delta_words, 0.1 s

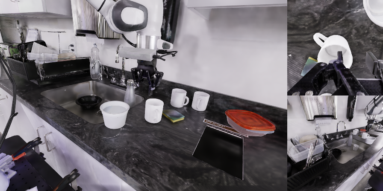R 24 208 551, 4 100 1, -83 3 55, 45. Camera 490, 3 38 92, 100 -8 0

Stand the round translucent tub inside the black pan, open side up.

R left 34 near 26 tipaway 6 cw 1 tipleft 2 open 1
